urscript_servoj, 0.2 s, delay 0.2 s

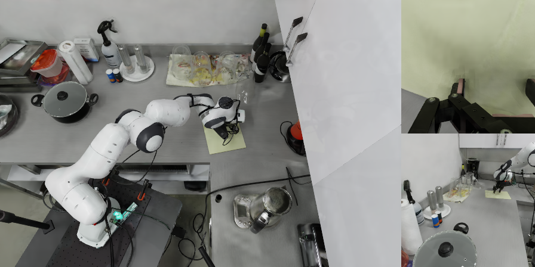R joints -17 65 -19 -71 27 145 -16, 672 -408 8, 17 -10 -98, 49 87 0, 75. Camera -43 -504 1328, 42 16 -89, 35 -93 0
servoj([-0.3023, 1.1299, -0.3383, -1.2465, 0.4799, 2.5255, -0.2723])
rq_move(36)

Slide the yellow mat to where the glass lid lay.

servoj([-0.2684, 1.0949, -0.3187, -1.3629, 0.5011, 2.6230, -0.2848])
